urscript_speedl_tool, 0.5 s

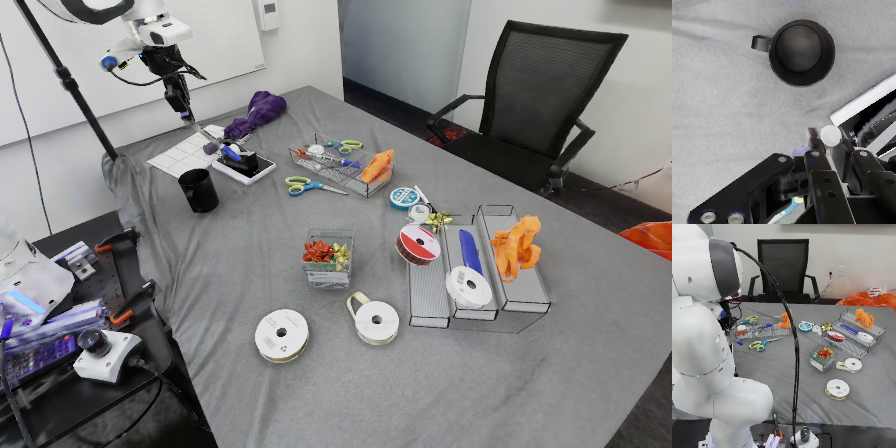R -384 337 773, 2 100 -1, -21 1 98, 13. Camera 599, -5 68 73, 100 8 0

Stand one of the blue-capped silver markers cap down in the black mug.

speedl(in_tool([0.042, -0.009, -0.018, -0.01, 0.13, -0.03]), a=5)
rq_move(255)
